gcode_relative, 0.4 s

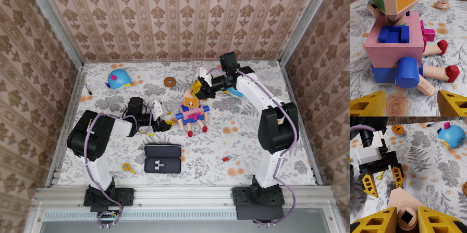R 390 -51 208, 4 87 -49, 100 -6 -3, 20. L 335 51 77, 26 -89 -37, -95 -29 4, 49. Camera -154 6 958, 49 2 -87, 0 -100 -3

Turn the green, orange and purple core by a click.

T1 G91 G1 X0.0 Y0.0 Z0.0 A0.0 B0.0 C0.0 S0.0
T2 G91 G1 X-0.4 Y-0.3 Z-0.2 A0.1 B-0.1 C0.0 S50.2
